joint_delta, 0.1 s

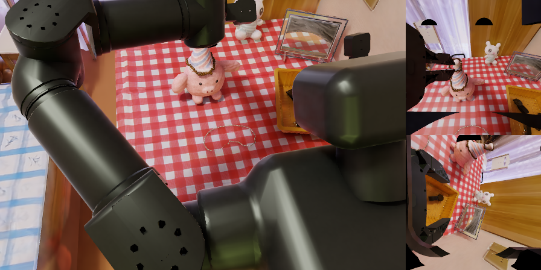R joints 3 -14 -10 -147 -32 82 -11, 484 -243 151, 82 10 -56, 14 -99 2, 108. L joints -112 32 -105 -110 38 69 -22, 594 80 241, 65 -5 -75, -75 6 -66, 14. Camera -88 208 807, 53 -10 -84, -19 -98 1

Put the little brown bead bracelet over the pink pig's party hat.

L602538552389499588698506
